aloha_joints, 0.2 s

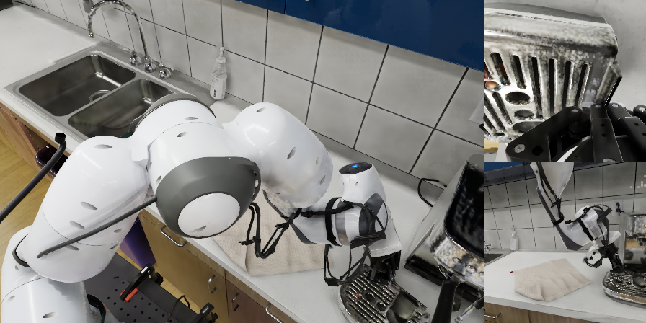R joints -30 37 -9 -107 -50 149 103, 495 -477 35, -9 -52 -85, 98 -17 0, 0. Camera 2 -362 832, 58 39 -72, 56 -83 0
[-0.530, 0.638, -0.159, -1.861, -0.867, 2.594, 1.790, 0.00]

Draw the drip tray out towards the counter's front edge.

[-0.539, 0.605, -0.168, -1.912, -0.877, 2.615, 1.796, 0.00]
